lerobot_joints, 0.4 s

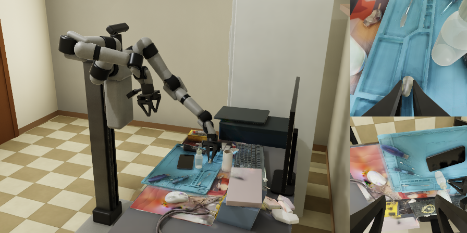R joints -63 102 -56 -136 -37 -51 -52, 292 -265 309, 17 -2 -98, 12 99 0, 59. L joints -31 1 -40 -45 -2 1 -47, 532 -92 24, 12 -76 -64, -99 -15 0, 12. Camera 900 -1663 843, -31 89 -34, 94 33 0
{"right_j1.pos": -62.6, "right_j2.pos": 102.2, "right_j3.pos": -56.0, "right_j4.pos": -136.0, "right_j5.pos": -37.1, "right_j6.pos": -51.4, "right_j7.pos": -51.9, "right_grip.pos": 65, "left_j1.pos": -31.4, "left_j2.pos": 0.7, "left_j3.pos": -39.9, "left_j4.pos": -45.2, "left_j5.pos": -1.8, "left_j6.pos": 1.0, "left_j7.pos": -47.2, "left_grip.pos": 14}

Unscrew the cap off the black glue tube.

{"right_j1.pos": -62.6, "right_j2.pos": 102.2, "right_j3.pos": -56.0, "right_j4.pos": -136.0, "right_j5.pos": -37.1, "right_j6.pos": -51.4, "right_j7.pos": -51.9, "right_grip.pos": 66, "left_j1.pos": -30.9, "left_j2.pos": 0.4, "left_j3.pos": -39.8, "left_j4.pos": -44.9, "left_j5.pos": -2.1, "left_j6.pos": 0.7, "left_j7.pos": -47.1, "left_grip.pos": 30}
